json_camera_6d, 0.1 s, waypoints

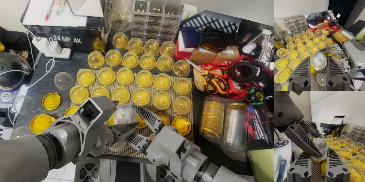R -31 80 517, -72 -41 56, 64 -71 31, 72. L -34 68 496, 45 -11 89, 69 68 -26, 76. Camera 611, 2 -38 -93
{"right": {"position": [-0.031, 0.080, 0.517], "rotation": [-0.270, -0.575, -0.772, 0.635, -0.709, 0.306], "gripper": 0.072}, "left": {"position": [-0.034, 0.068, 0.496], "rotation": [0.568, -0.728, -0.383, 0.689, 0.675, -0.263], "gripper": 0.076}}

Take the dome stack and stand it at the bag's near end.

{"right": {"position": [-0.031, 0.079, 0.518], "rotation": [-0.273, -0.577, -0.770, 0.637, -0.708, 0.304], "gripper": 0.069}, "left": {"position": [-0.034, 0.069, 0.497], "rotation": [0.569, -0.727, -0.384, 0.688, 0.677, -0.262], "gripper": 0.078}}
